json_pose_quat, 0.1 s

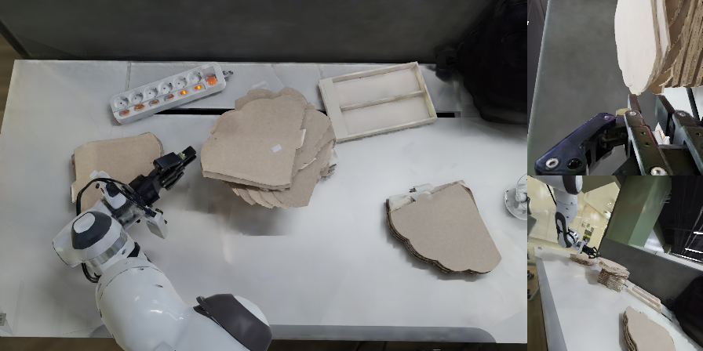R 632 337 163, 68 -73 -10, -8 7 -99, 23. Camera 255 167 1193, 30 0 -95, 0 -100 0
{"arm": {"position": [0.632, 0.337, 0.163], "rotation": [0.243, -0.277, 0.690, -0.623], "gripper": 0.023}}

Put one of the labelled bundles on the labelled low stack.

{"arm": {"position": [0.648, 0.324, 0.166], "rotation": [0.250, -0.271, 0.683, -0.630]}}
